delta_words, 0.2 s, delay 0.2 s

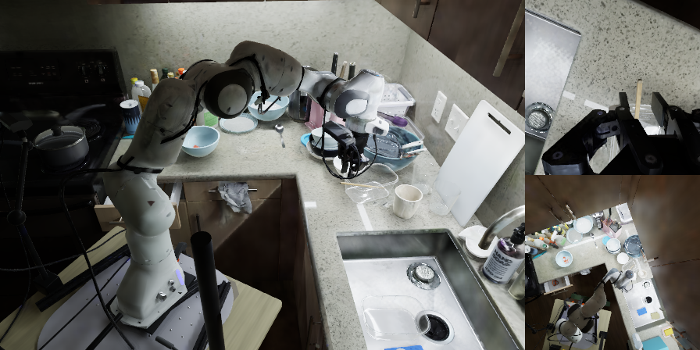R 288 757 994, -9 99 -8, -43 4 90, 33. Camera 919, 0 61 79, 100 0 0

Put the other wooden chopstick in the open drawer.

R right 12 down 10 away 11 tipaway 1 ccw 2 tipleft 2
